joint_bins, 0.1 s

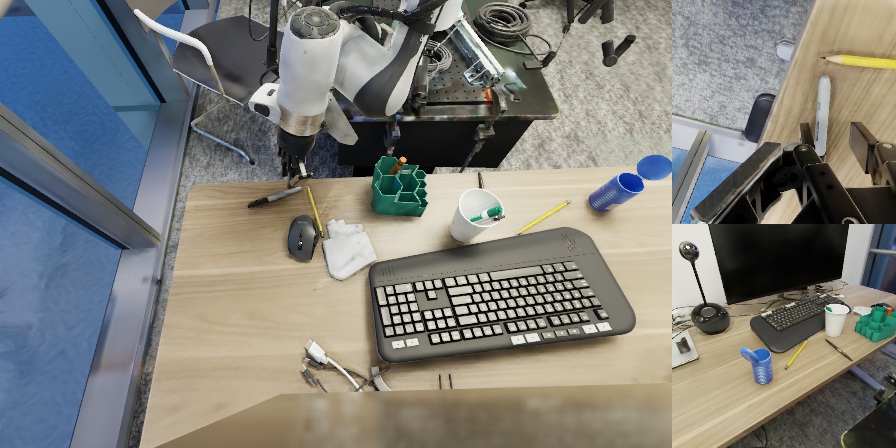R joints -7 47 -25 -109 24 162 20, 551 -372 58, 9 -22 -97, 91 42 -1, 34. Camera 958 -261 651, -44 0 -90, -2 100 1

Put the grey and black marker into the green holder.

126 130 130 129 128 129 127 98
